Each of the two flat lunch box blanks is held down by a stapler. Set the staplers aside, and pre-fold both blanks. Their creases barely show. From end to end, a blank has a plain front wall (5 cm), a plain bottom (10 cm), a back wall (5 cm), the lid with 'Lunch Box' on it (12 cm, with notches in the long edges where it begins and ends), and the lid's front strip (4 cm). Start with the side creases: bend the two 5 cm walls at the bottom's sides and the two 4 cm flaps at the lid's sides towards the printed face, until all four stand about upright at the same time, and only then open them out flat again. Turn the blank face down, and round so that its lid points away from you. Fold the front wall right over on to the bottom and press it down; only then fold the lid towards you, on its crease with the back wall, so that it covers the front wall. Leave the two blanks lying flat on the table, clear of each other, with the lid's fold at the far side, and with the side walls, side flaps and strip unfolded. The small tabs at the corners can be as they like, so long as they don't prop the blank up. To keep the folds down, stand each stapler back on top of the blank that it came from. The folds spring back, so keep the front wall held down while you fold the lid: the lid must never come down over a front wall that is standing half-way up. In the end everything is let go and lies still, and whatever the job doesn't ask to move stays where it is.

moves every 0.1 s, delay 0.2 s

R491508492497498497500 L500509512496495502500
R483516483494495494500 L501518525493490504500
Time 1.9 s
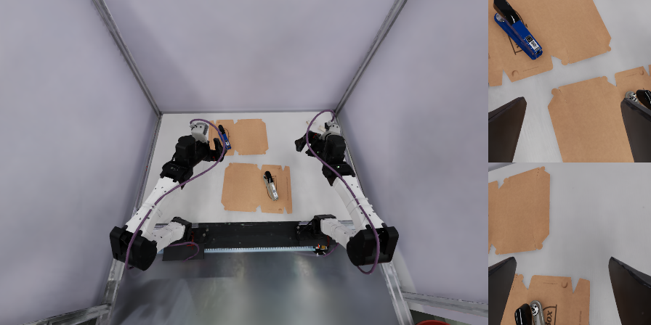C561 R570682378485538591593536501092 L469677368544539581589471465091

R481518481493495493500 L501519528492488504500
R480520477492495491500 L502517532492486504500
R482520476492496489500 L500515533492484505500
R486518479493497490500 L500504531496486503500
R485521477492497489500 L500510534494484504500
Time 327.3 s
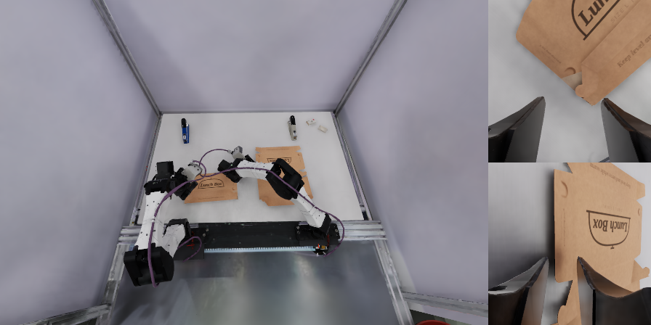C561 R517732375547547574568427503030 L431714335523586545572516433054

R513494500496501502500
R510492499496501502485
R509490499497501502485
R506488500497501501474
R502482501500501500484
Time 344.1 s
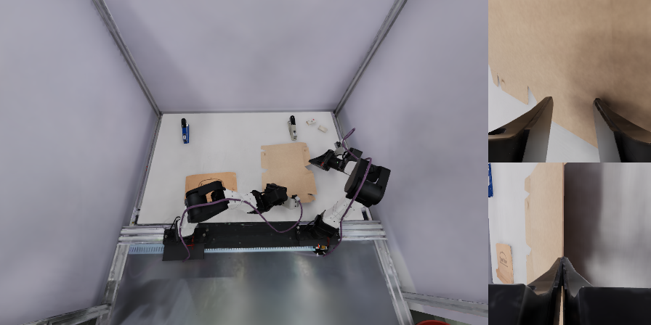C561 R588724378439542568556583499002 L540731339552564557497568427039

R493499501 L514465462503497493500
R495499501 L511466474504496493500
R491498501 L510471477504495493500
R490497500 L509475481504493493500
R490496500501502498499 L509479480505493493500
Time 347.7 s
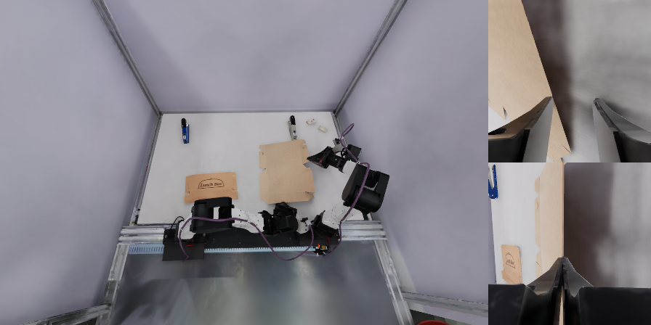C561 R584717378440543568557582499002 L550732316558558556500569428040

R499512498 L488511513499501505500
R499512496497500502499 L488512516499501506500
R498512495497500502499 L488513519499501506500
R499515494496500502499 L487512521499501507492
R500519494496500502499 L487512520500501507492
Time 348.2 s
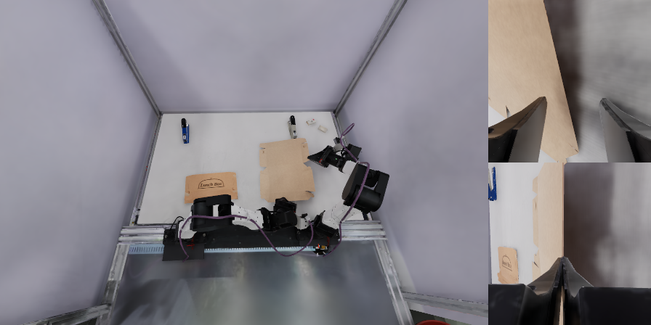C561 R585717380441541569558581501002 L550731321559557557503570428051

R499523493496500502499 L488511519500501507489
R499526493497500502499 L490508518501502506495
R499526493 L492507510499502506479
R500526495 L492505504499502505483
R499525494 L493502500493501505467
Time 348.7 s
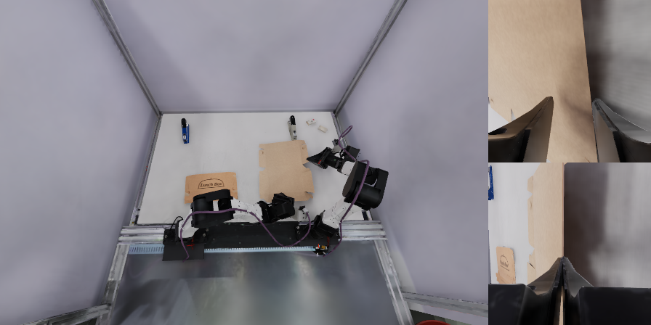C561 R585721380441542569558582500002 L549732329558558557502568427036

R499525494 L495497498488501503478
R499525494 L496494500480501502486
R499523496 L496496495473502502500
R499518495 L496496496468501501500
R499513494 L496496495466501501500
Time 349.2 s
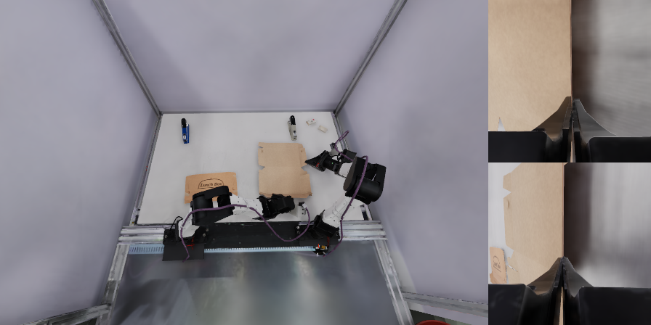C561 R585729380441542569557582499002 L548733331556565551499562422002

R499509492 L495496495466500500500
R498509492497500502499 L494496494466500500500
R497508492497500502499 L495496494467500501500
R497508492497500502499 L495496494467500502500
R497508492497500502499 L495496494467500502500
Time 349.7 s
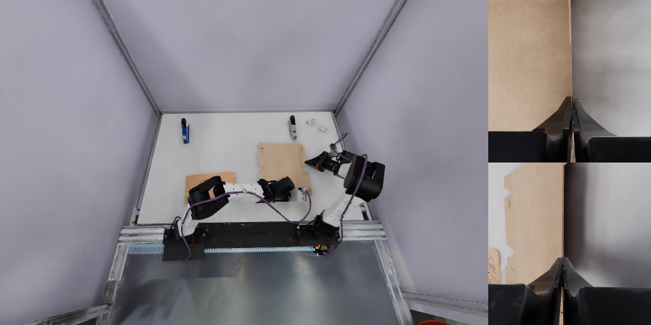C561 R585731380441541569558581501002 L548732334557578524499530405001

R497507492497500502499 L495495494467500502500
R497506493497499502499 L495495493476499501500
R498504495497499502499 L496494493485499501500
R498502496497499502499 L496490495496499501521
R499501497 L497486498501499502521
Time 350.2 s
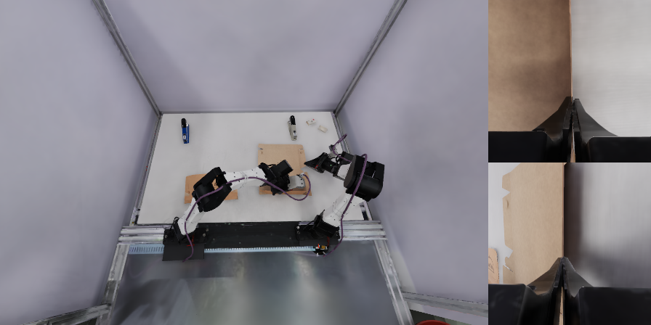C561 R585732379441542569558582500002 L548732334557582494498494400001

L498482507506499501539
L504475516510500498522
R501500502 L508476529513500496525
R502500502 L510477540514501495511
R502500502 L511486544515501495508
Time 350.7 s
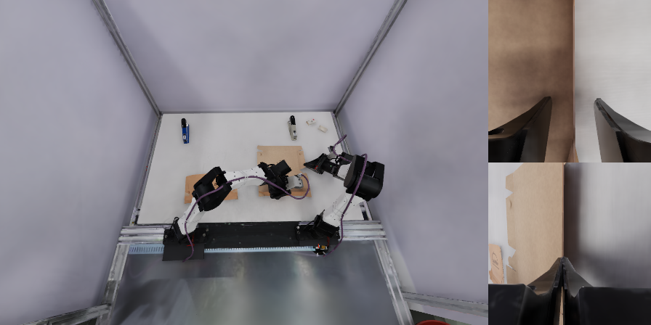C561 R584733378439542567555583499002 L544733333552585492501491400043

R502500502 L509496542514502495500
R501500502 L509500531515502496500
R501500502 L510501529517502495500
R502500502 L510495528524501495500
R502500501 L509491527531501496500
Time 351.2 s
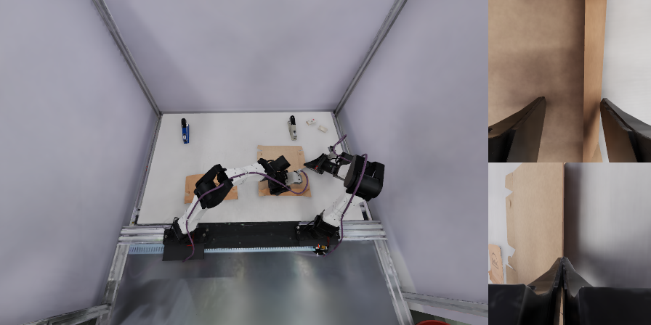C561 R584733378439542567556583499002 L545734340552585494500494400053

R501500500500500499517 L508485525538500497491
R500500500500500499517 L506481524542499498491
R498500505496494499515 L505481522543498498482
R497499512492487499500 L504485517542497498488
R496498518489481498500 L503488514541497498481
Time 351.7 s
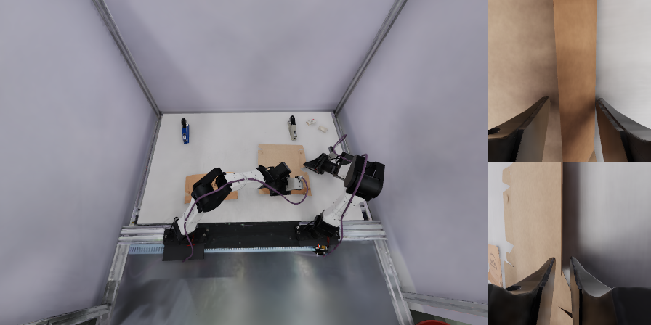C561 R584733377440543567556583497017 L546735340555583511496516401044

R491499516486477498500 L501490511539497499488
R486502505482476499500 L500492507537497500480
R484504498479476500500 L498493504535497500488
R485504496477476500500 L497493501534497500481
R485502495477476500500 L497493501533497500489
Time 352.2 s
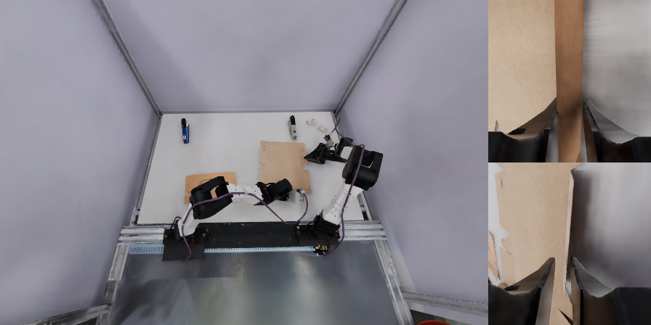C561 R585733388430553547561580501017 L548734340557570542497554416016

R485500495478477500500 L498494499525496500495
R486498492479479501500 L499494497517496499500
R488496489482483501500 L499495496509497499500
R491496487486490501500 L499498495506498499500
R493496487491495501500 L499501494504499500500
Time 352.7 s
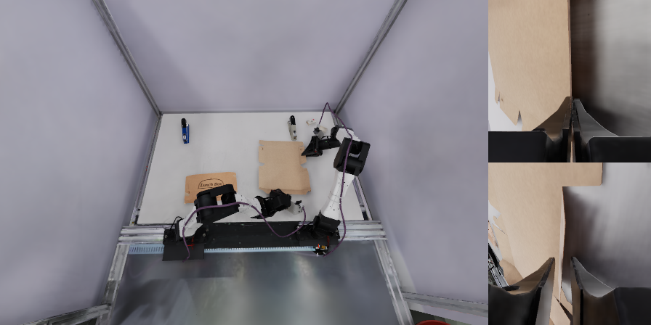C561 R583735394423561519562578502017 L547735339556556561497575434002

R494495491495499501500 L499504493
R495496498 L499505493
R495497502501504501482 L499505493
R495498504503506501482 L499505493
R495497504503506501490 L499505493
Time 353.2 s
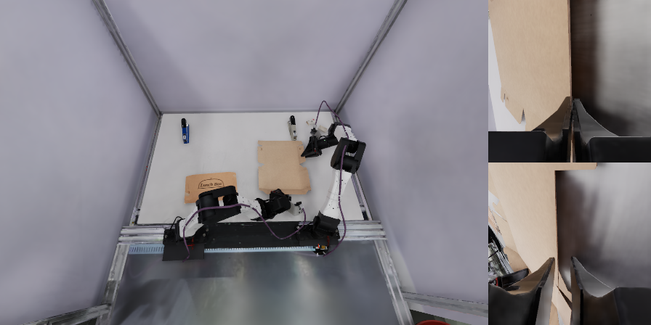C561 R582735392422562506562578500014 L547735339556551565500579438002

R498498504503504499500 L499505493
R498499505502503499500 L499505493
R497499504 L499504493
R497498504 L499504493
R497498504 L499504493
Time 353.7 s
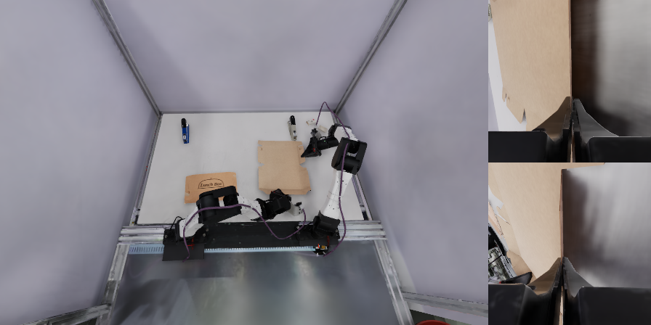C561 R581735391421561510561579498002 L547735339556551566499579439001

R498498504 L499505493
R498498504 L499505493
R498498504 L499504493
R498498503 L499504493
R500496504501501500517 L499501493
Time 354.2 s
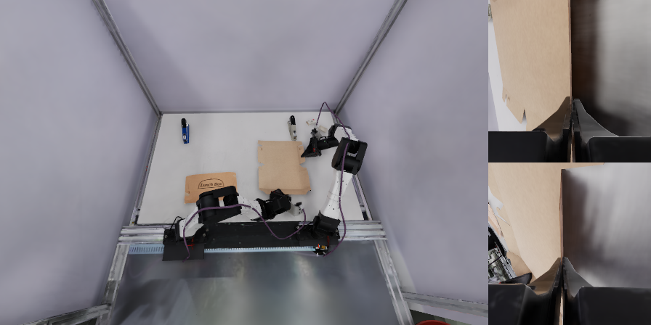C561 R581735391421561510561579498002 L547735339556551566499579439001

R502494504501501500517 L498498493
R502494504501501500515 L499496488492501500500
R501494504 L499496483485501500500
R501494504 L499495478478501500500
R501494504 L500495474474502501500
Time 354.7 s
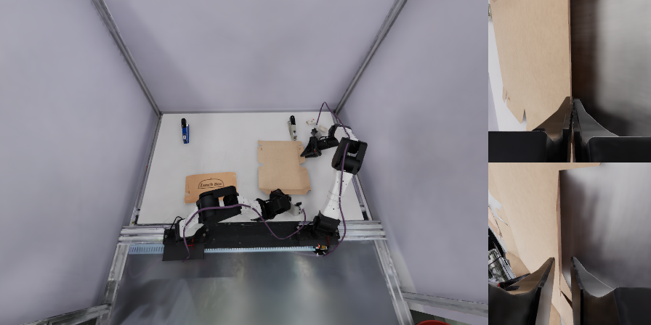C561 R581735392422561511562579499017 L547735339555552565499579438001

R501494504 L501495475477502500500
R501494504 L501495477476502500500
R501494504 L500494479474503499500
R501494503 L500494481471503499500
R500495502 L500493482468503499500
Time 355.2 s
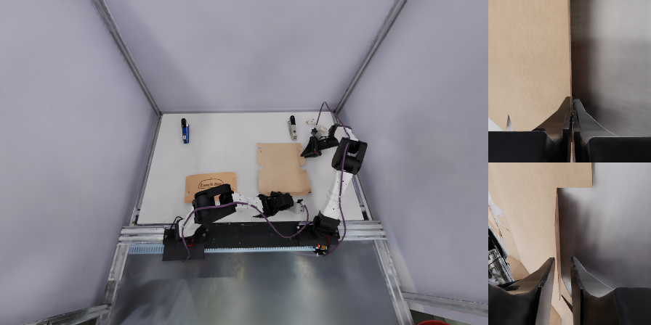C561 R582735392422561511562579499017 L547735335554564554500564423001

R499497500 L500493483467503499499
R499497500 L500493483467503499500
R499497500 L500493483468503499500
R499497500 L500494483469503499500
R499497500 L502494485471502499500
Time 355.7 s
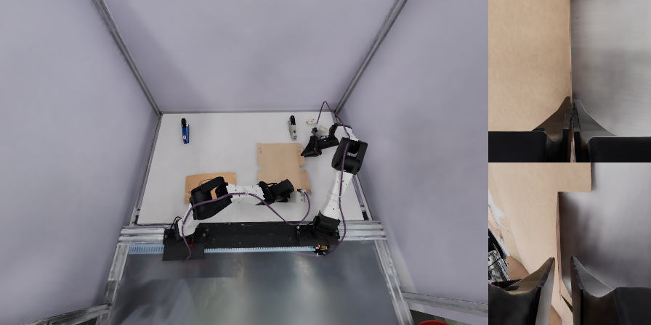C561 R582734393422562512562579499017 L547735336555577534500540409002

R499497500 L503493487472502499500
R500497500 L503493487472502498500
R500498500 L503493487472503498500
R500498500 L502493486479503498500
R499498501 L503493486486503499500
